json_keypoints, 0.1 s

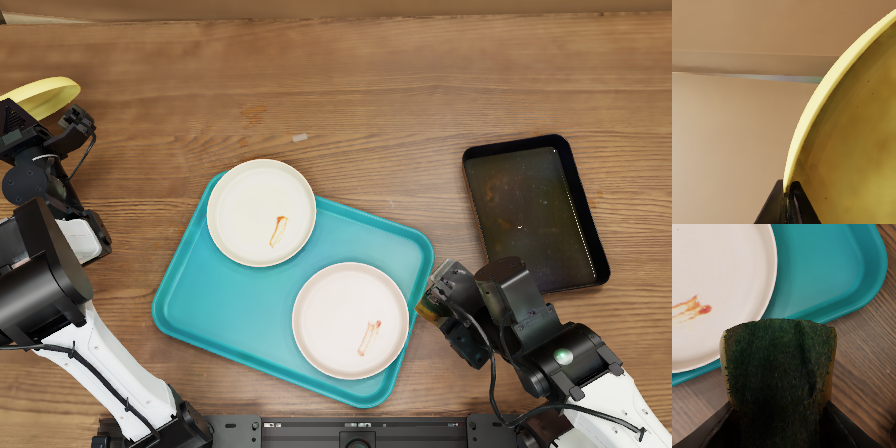R 173 -128 98, 33 36 -87, 73 -68 -1, 40. L 470 525 184, 85 50 14, 13 5 -99, 3. Camera 35 24 915, 32 2 -95, 0 -100 -2
{"right": {"points": [133.5, -170.9, 202.6, 150.7, -107.3, 97.9, 194.8, -148.4, 97.5]}, "left": {"points": [367.7, 465.3, 167.7, 471.7, 526.0, 172.8, 468.8, 524.8, 195.4]}}

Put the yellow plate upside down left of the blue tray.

{"right": {"points": [133.4, -170.9, 202.6, 157.3, -113.5, 97.9, 188.0, -142.0, 97.6]}, "left": {"points": [364.9, 470.5, 159.3, 468.7, 531.2, 166.4, 466.2, 529.9, 186.2]}}
